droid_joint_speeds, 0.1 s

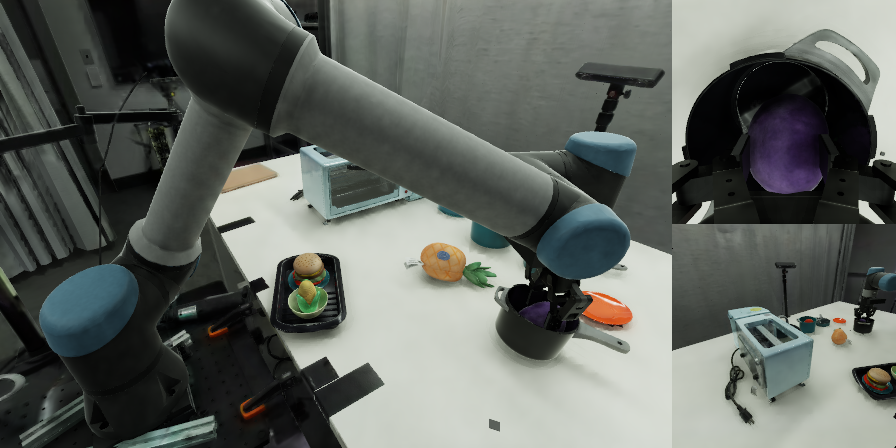R joints -216 -55 83 -118 -90 175, 638 -297 76, 0 0 -100, 51 86 0, 45. Camera 121 -479 512, 44 75 -50, 85 -53 -5

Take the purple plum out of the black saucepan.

[0.00, 0.00, 0.00, 0.00, 0.00, 0.00, 0.67]
